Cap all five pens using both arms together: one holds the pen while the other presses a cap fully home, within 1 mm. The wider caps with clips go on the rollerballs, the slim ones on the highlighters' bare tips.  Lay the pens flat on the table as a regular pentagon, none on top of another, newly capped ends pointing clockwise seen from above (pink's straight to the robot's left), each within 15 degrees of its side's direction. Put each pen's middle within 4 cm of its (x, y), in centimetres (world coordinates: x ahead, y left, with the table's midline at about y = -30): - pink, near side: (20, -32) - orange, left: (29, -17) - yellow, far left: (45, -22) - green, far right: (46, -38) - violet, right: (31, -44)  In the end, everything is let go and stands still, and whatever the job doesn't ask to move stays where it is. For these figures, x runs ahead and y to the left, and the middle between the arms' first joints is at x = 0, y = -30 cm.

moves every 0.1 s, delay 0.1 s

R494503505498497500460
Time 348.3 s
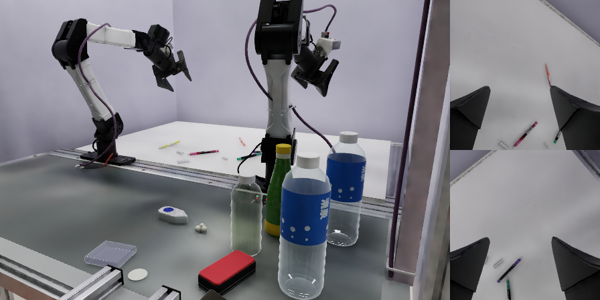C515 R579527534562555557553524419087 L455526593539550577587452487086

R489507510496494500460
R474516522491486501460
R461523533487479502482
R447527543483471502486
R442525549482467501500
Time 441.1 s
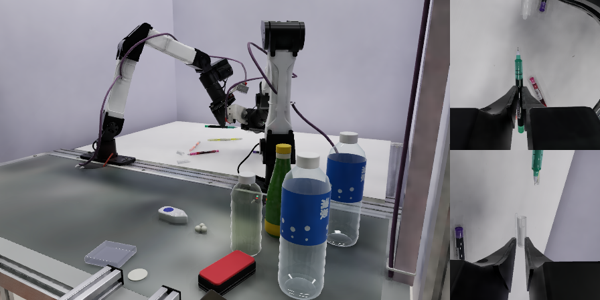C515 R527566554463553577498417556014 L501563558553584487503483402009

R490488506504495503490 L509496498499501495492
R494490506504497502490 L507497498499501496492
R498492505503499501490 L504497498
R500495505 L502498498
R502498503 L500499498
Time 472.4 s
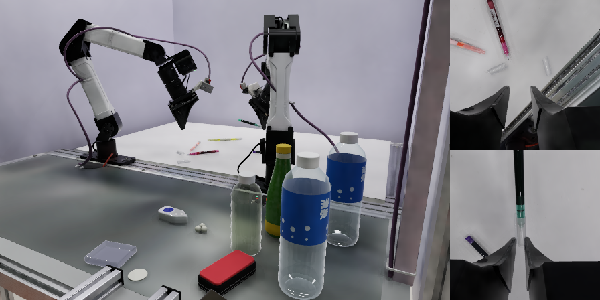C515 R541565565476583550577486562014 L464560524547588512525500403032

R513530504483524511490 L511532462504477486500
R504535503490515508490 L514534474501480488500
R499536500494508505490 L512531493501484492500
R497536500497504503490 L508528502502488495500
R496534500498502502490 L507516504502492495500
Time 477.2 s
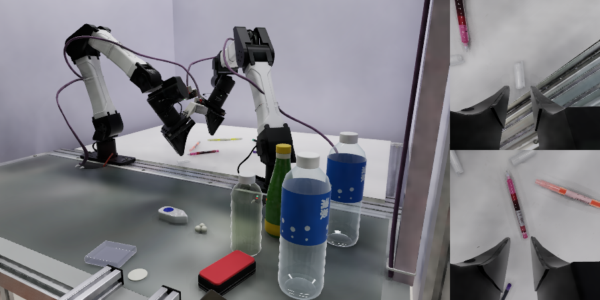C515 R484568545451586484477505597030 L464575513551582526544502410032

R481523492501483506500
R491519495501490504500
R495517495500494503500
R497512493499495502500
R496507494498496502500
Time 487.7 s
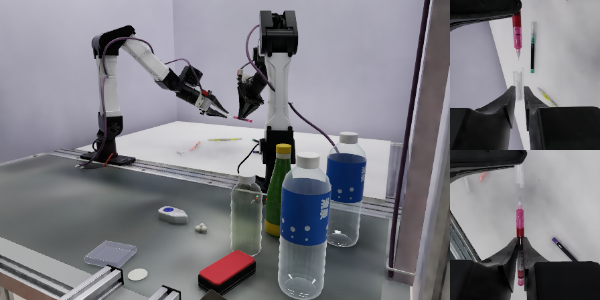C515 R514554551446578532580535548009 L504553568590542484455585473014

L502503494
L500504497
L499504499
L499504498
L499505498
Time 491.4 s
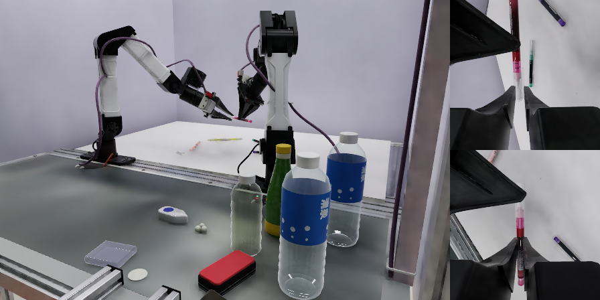C515 R514554550446578531580537547009 L508553559590541483456585472014

hold
R500499502
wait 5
L500499500500500500519
L500500500500500500519
L500500500500500500517
hold
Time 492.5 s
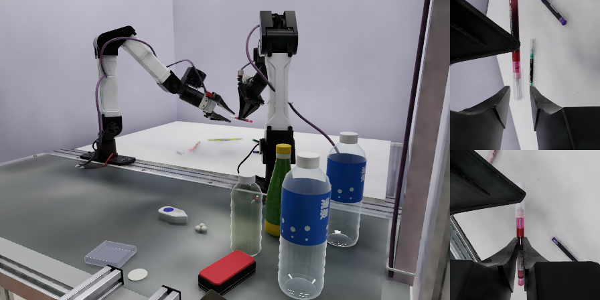C515 R514554551447578532581535547009 L508553560590541483456585472031

R499499498
R499499498
R499499498
R499499499 L496499500
R499498499 L492498501500500501500
R495500496501497500492 L472505496495500509500
R491502493503494498492 L452513491490500517500
R480508485509485494492 L428517478482499528500
R470511478515476490492 L414521467476500536500
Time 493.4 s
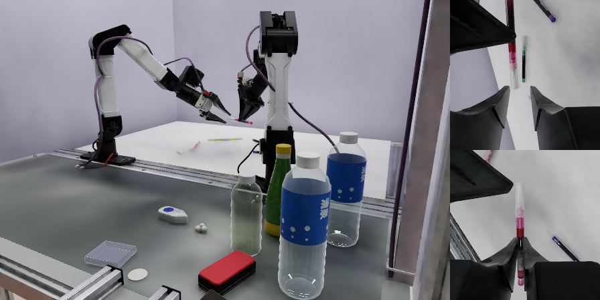C515 R514557549447579531580536548009 L502554559587547483451581467031

R456515469522466486492 L409526455471500543500
R450518465526461484492 L410524450468500547500
R456523470525464485492 L418518452469499546500
R465526479523469487492 L422514455470499545500
R481529495518480491492 L436519465475498538500
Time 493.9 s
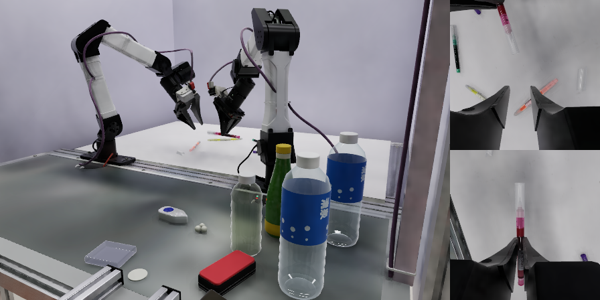C515 R495568530447582521554514583009 L473560547556576466422534447031

R492532504514488494492 L448525474479498532500
R498530508510494497492 L464531483485498523500
R499529509507496498492 L476532490490499515500
R499527507504497498492 L482529492493499510500
R499524506502498498492 L484527492495499508500
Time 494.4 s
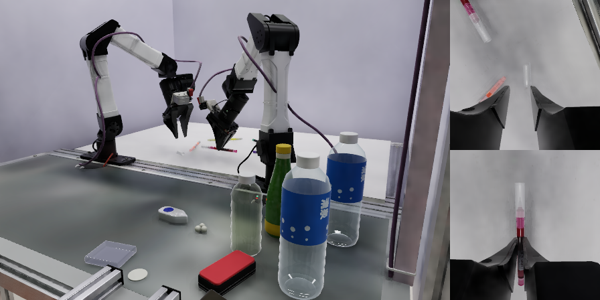C515 R494578528448582523547505588009 L462570541536581454418504442031

R499518505502498498492 L490517495497500504500
R499514505502498498492 L494510497498500502500
R499511504502498498492 L495506497
R499509503502498498492 L494505497497500502500
R499508502 L493505496497500503500
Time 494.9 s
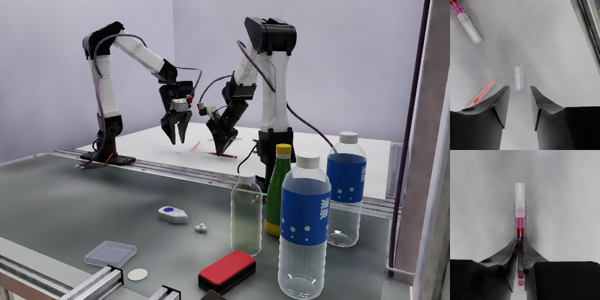C515 R494582529448582524547504588009 L460574541534582454418502442031

R499507502 L493504496497500503500
R499506501 L493504496497500503500
R500507500 L494502496497500502500
R500506500 L496501497
R500504500 L498500497
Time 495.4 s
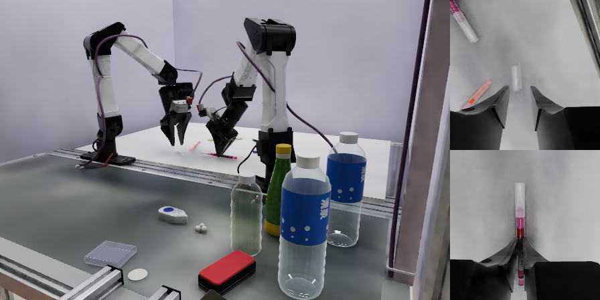C515 R493583530448582524546503589009 L459576541533582453419500441031

R500503499 L499499497
R501503498 L499499497
R501502498 L500499497
R501502497 L501499498
R501502497 L501499498
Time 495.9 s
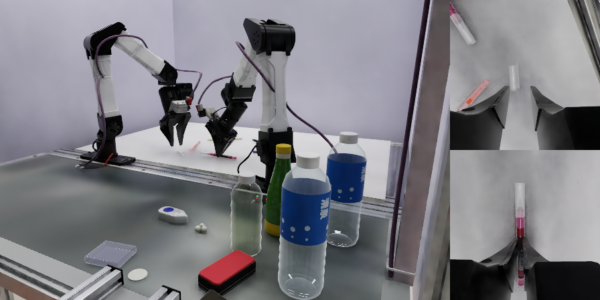C515 R493583530448582525545501589009 L458576540532582452419498442031

R501502497 L501499499
R501502497
R501502497
R501502497
R501501498
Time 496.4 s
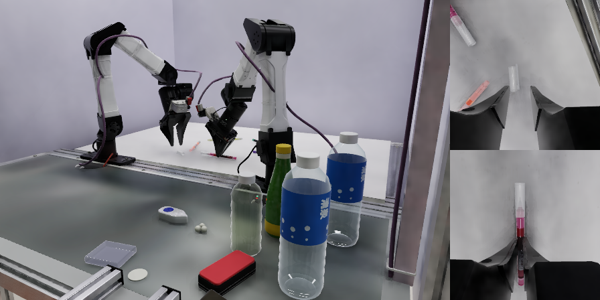C515 R493583530448582525545501589009 L458576540533581452419498442031

R501500499
R500499499
R500498500
R500498500
R500497501
R500497501499500500538
R499497502499500500538
R499496503500500500533
R500495506
R501496506
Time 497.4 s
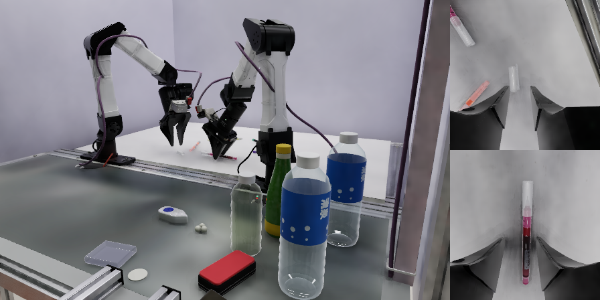C515 R493584529449583522544503590045 L458576540533581452419498442031

R500496506
R500496506
R499495505
R499494504
R498490504
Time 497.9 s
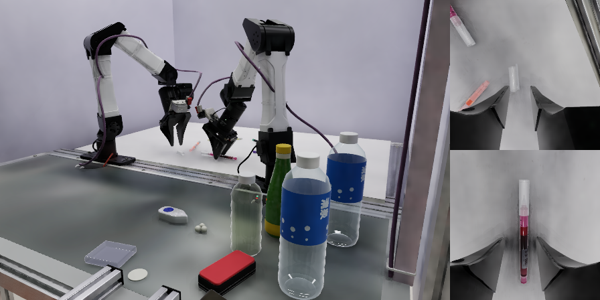C515 R493584529450584522545503589045 L458576540533581452419498442031

R498487503
R498475503
R497464503502500502500
R502454501498505502484
R506447499495511501484
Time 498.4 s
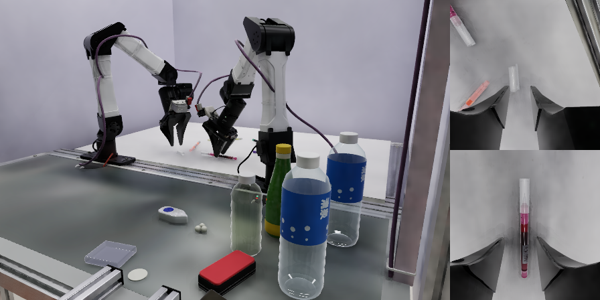C515 R494579529451585521545504589042 L458576540533581452419498442031

R517454499488525499488
R525465497482538497500
R534477497477551496500
R537485497475559495500
R537490499475564495500
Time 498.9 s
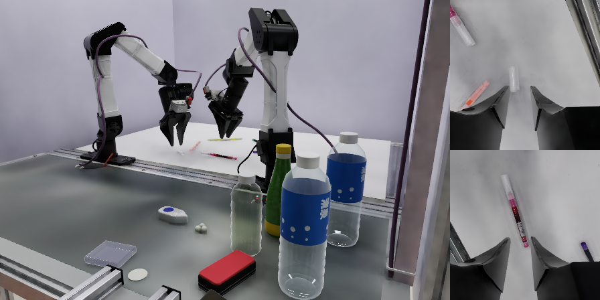C515 R500567532462589524572513568030 L458576540533581452419498442031

R537494500476566495500
R537495500479568494500
R538493501482569494500
R538493502486570493500
R538495504488570491500
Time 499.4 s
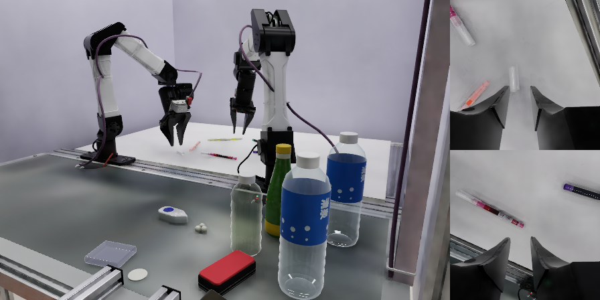C515 R515564534489598518598514488030 L458576540533581452419498442031

R538498504491570490500
R538500505494570488500
R540502504497570486500
R542501505499569484500
R543501505503569481500
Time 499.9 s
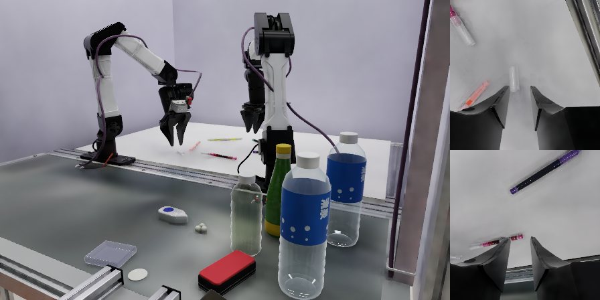C515 R528565537513599508560499420030 L458576540533581452419498442031

R544501505505568479500
R539506504506561480500
R535509504507555482500
R528518504507541485500
R522523505507531488500
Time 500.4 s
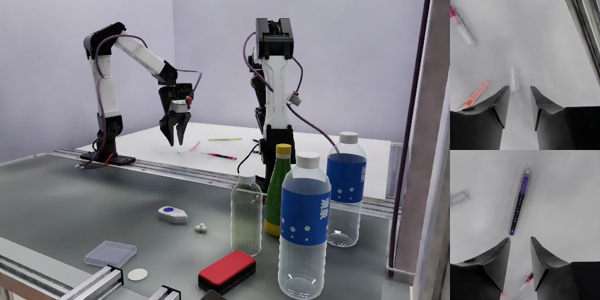C515 R538569540532595497502496400030 L458576540533581452419498442031

R515524501505519491500
R511525496502512494500
R509520493500507495500
R508513495500505496500
R508507496500504496500
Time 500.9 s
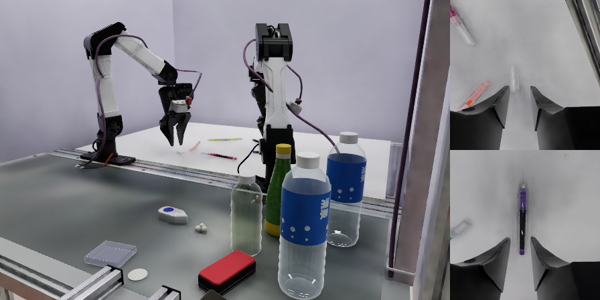C515 R541576542537593494482501402030 L458576540533581452419498442031

R507505494500503497500
R507505493499502497500
R507505492499502497500
R507504492499502497500
R506503493499502497500
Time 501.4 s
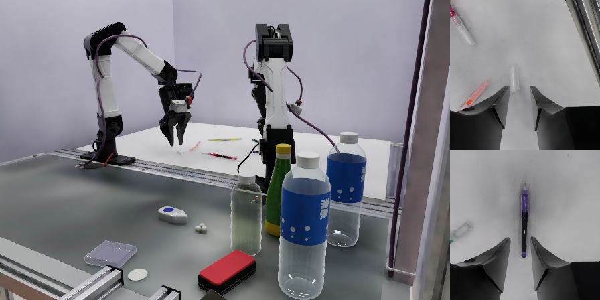C515 R542577542538592494482501402030 L458576540533581452419498442031

R504499497
R502497500
R500497500
R500497500
R499498500
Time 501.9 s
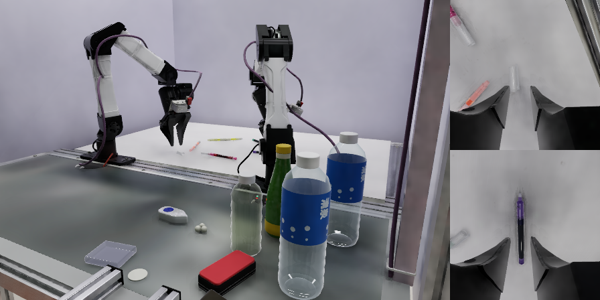C515 R543578540540591492480501402030 L458576540533581452419498442031

R499498500
R499498500
R499498501
R499498501
R499498501
R499498501
R499498500 L501492501
R500498500 L502484503
R500498500 L504479506
L506477508501499500500
L505491507501499500500
L504506505501499500500
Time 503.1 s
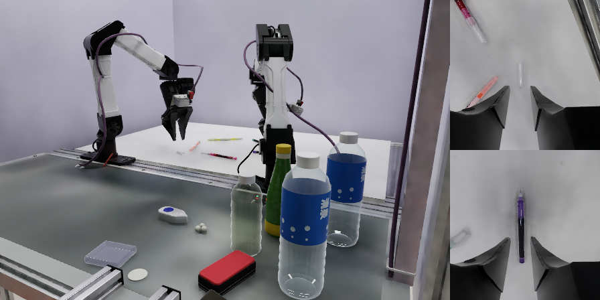C515 R543577540540591493480501402030 L461570542535581453419500441031

L499516502
L497520500499499502500
L496517499
L498512499
L499507500
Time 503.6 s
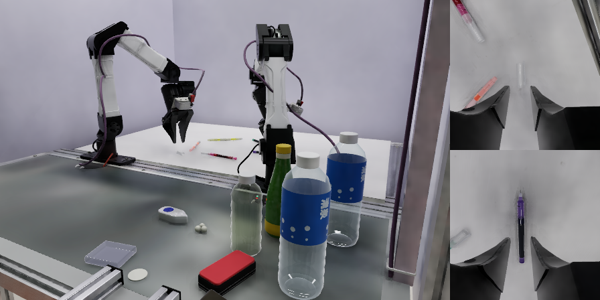C515 R543577540540591493480501402030 L460574542533581451419497441031

L499505500
L498505499
L498505499
L498504499
L499502500
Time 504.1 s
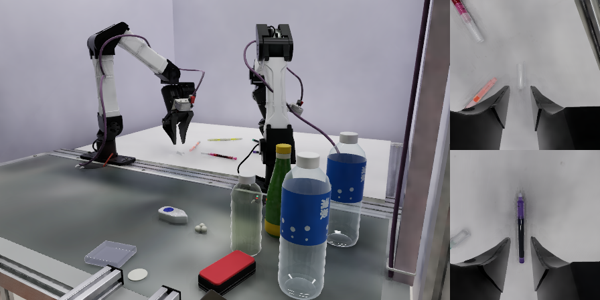C515 R543577540540591493480501402030 L460575542533581452419498441031

L499501500
hold
hold
hold
hold
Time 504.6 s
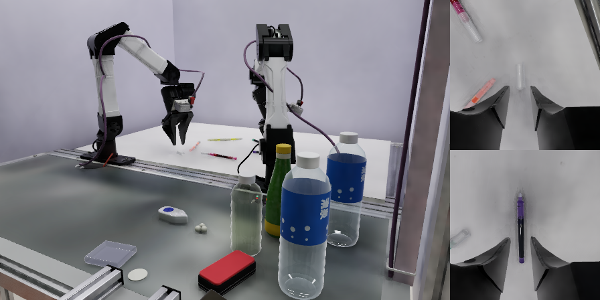C515 R543577540540591493480501402030 L460575542533581452419498441031

hold
R501505501 L501504501501500499500
R502509501 L501509501
R502516500 L499517500
R503522499500501501500 L497521499501499500500
R502523500 L497522499501499501500
R502523501499501501500 L498519501502499502500
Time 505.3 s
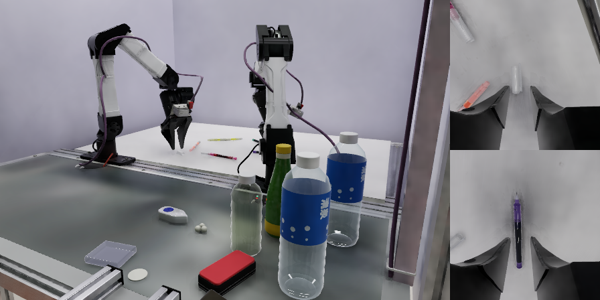C515 R544581539540591492479501402030 L458581541533581451419497441031

R500519503 L500514503
R499518502 L500511504
R499516500 L500508503
R499514500 L500507502
R499512500 L500506502
